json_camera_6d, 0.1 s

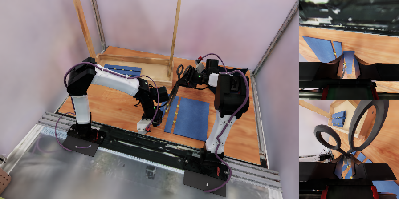R 171 -97 982, -71 -16 68, 62 32 72, 25. L 36 117 895, 23 80 56, -92 0 39, 35. Camera 810, 0 -64 -77
{"right": {"position": [0.171, -0.097, 0.982], "rotation": [0.336, -0.932, 0.134, 0.615, 0.325, 0.718], "gripper": 0.025}, "left": {"position": [0.036, 0.117, 0.895], "rotation": [-0.310, 0.606, -0.733, -0.922, -0.004, 0.386], "gripper": 0.035}}

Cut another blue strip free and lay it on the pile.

{"right": {"position": [0.168, -0.098, 0.980], "rotation": [0.334, -0.934, 0.128, 0.615, 0.319, 0.722], "gripper": 0.000}, "left": {"position": [0.037, 0.117, 0.895], "rotation": [-0.310, 0.606, -0.732, -0.922, -0.003, 0.388], "gripper": 0.020}}
